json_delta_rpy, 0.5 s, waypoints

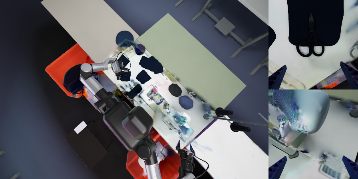R 246 -509 193, 71 40 -57, 49 -87 -1, 103. L 237 442 77, 3 -2 -100, -61 -79 0, 103. Camera 116 51 1334, 10 11 -99, 74 -67 0

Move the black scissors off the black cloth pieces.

{"left": {"position": {"x": 2.9, "y": -0.9, "z": -4.9}, "rotation": {"roll": 1.0, "pitch": 1.8, "yaw": -0.9}}}
